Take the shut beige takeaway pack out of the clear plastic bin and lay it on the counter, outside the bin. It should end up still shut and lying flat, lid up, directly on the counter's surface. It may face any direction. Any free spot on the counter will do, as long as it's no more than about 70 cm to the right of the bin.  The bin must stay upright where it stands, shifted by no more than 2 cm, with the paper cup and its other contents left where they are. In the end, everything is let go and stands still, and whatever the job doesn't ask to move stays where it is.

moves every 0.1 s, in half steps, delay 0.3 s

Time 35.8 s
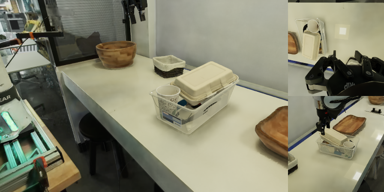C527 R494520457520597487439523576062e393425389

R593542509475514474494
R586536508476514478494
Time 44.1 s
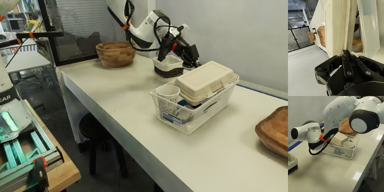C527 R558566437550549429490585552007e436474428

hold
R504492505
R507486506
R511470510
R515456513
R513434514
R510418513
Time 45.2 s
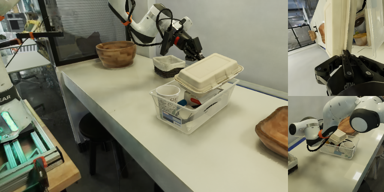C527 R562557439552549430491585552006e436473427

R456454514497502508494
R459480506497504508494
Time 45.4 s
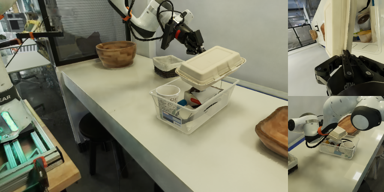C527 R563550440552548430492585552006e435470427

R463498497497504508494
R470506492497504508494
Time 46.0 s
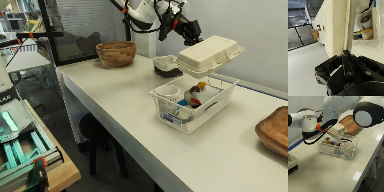C527 R560542443552548430491585552006e433466426

R492494497
R496496497
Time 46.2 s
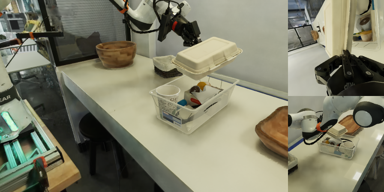C527 R559543442551549429491585552006e432466426

hold
R504502498
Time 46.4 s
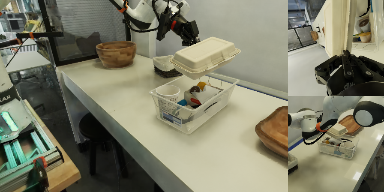C527 R557542443550550429489585552006e432465427

R504502500
R504502503
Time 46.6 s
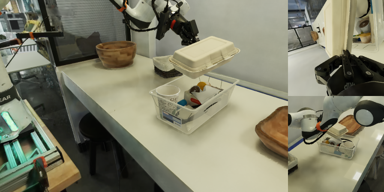C527 R557542442550550429489585552006e431465426

R504502503
R504502503
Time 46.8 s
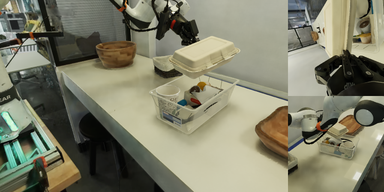C527 R557542442550550429489585552006e431465426

R504502503
R504502503
R504502503
R504502503
R504502503
R504502503
R504502503
R504502503
R503502501
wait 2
R486506507497498499494
R467510515496496500494
R441514525495492503494
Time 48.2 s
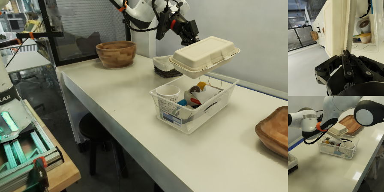C527 R557542442550550429489585552006e431465427

R421514530492490502494
R428506521494492501494
R420498518493492499494
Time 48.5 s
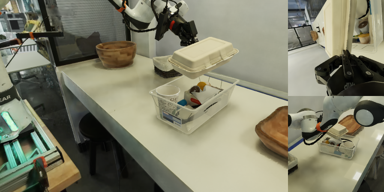C527 R555543444550550429487585551006e430464427

R416494515493490499494
R408496515491490500494
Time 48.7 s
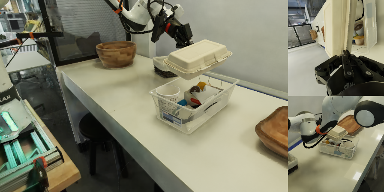C527 R550546447551550430485586549006e428464429

R423492510493492499494
R419494512493492499494
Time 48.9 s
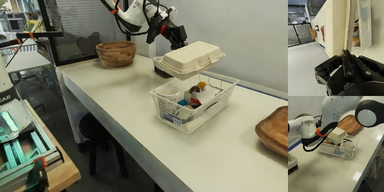C527 R545548450552549430483586548006e426462430

R415494511491490500494
R406496516491490500494
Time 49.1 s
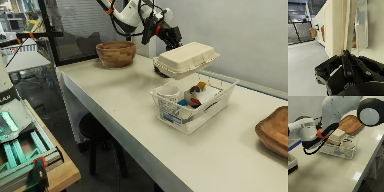C527 R540549452554548431481587546006e423460430

R421492511493492499494
R418494514493492499494
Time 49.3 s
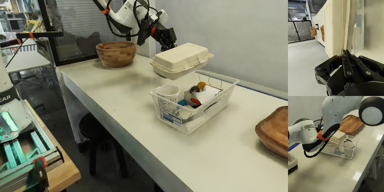C527 R535550454555548431479587544006e421458431

R418496514491490500494
R411502518491490500494
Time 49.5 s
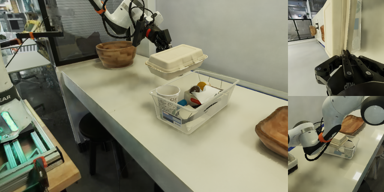C527 R529551456556547432477588542006e418457431

R428496512492492497494
R431508513492492497494
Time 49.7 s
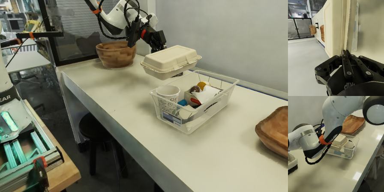C527 R524553458557547432475588540006e416455432

R434518511494492496494
R431530513492492497494
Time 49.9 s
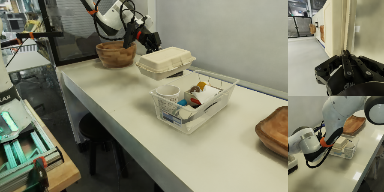C527 R518555461558547433472588538006e414454432

R444520509494492496494
R455534508494494496494
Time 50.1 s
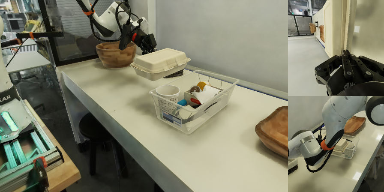C527 R513557463559546434471589536006e412454433

R464548508495494494494
R467566509495496494494
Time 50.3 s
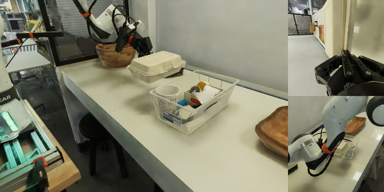C527 R508560464559546434469589534006e411454434

R477554508497496493494
R485564509497496495494
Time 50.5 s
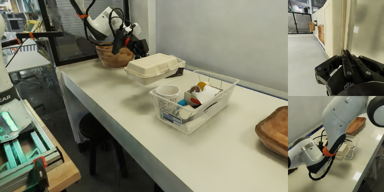C527 R504563465560546435468589533006e410455435

R493568512499496494494
R499566512499496494494
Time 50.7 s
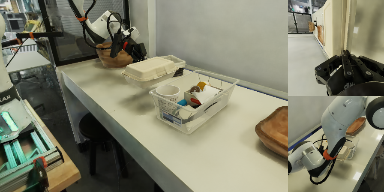C527 R501568465560545434468589532006e410456436

R502562514501498493494
R506556517501498493494
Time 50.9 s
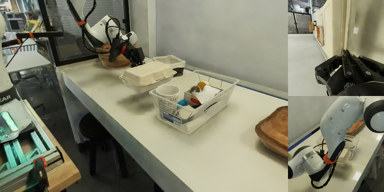C527 R499573465560545434467589531006e410459438

R507546519501498493494
R507536519501498493494
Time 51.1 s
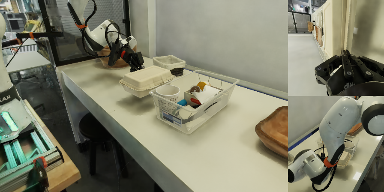C527 R498578464560545434467589531006e410462440

R507530519501498493494
R506524517502498495494
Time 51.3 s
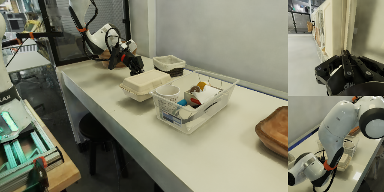C527 R498583464561545434467589531006e411464442

R508520516502498495494
R507518514502498495494
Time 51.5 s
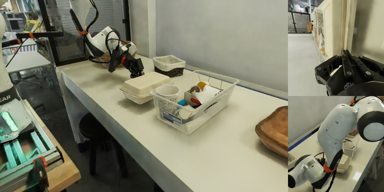C527 R498586465561544434468590530006e411467443

R507518514502498495494
R506516513502498495494
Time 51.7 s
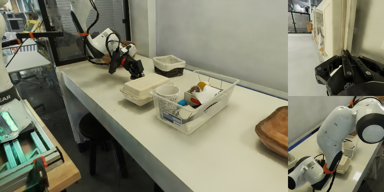C527 R498587465561544434468590530006e411468444

R506516513502498495494
R506510513502498495494
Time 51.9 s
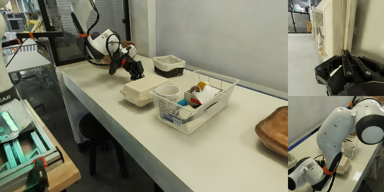C527 R498589465561544434468590530006e412469444

R506506513502498495494
R506504513
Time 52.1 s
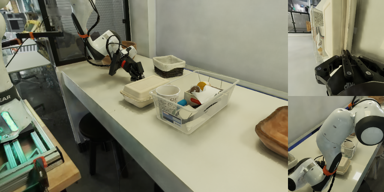C527 R498590465561544434467590530006e412470444

R506504513
R506504513
